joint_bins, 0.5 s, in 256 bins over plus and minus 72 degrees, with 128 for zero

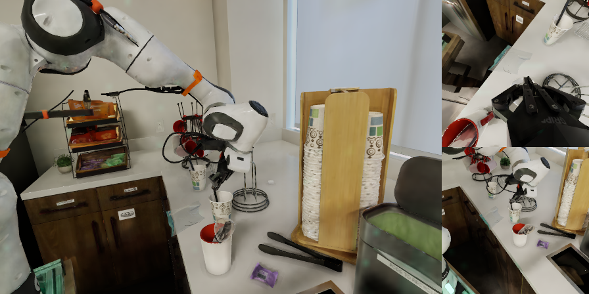R joints 22 25 -27 -111 48 113 42, 573 93 146, -13 54 -83, 96 27 3, 7. Camera 161 -549 503, 55 79 -27, 81 -58 -7

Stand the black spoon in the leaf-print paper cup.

128 128 128 128 128 128 128 1
